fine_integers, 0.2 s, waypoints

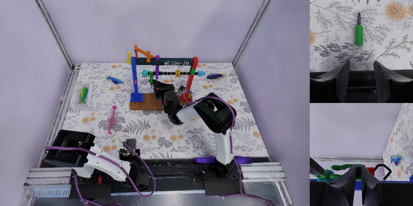R 445 1 171, 99 16 1, 1 0 -100, 10. L 88 125 31, 86 -3 -52, -3 -100 1, 40. Camera -199 42 899, 57 -4 -82, -3 -100 2
44541,77,17129,-12692,10861,-10938,973,8826,12468,3135,27110,-308,15307,3999

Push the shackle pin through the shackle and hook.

44541,77,17132,-12679,10864,-10932,0,9144,12761,3543,26982,-387,15707,4080
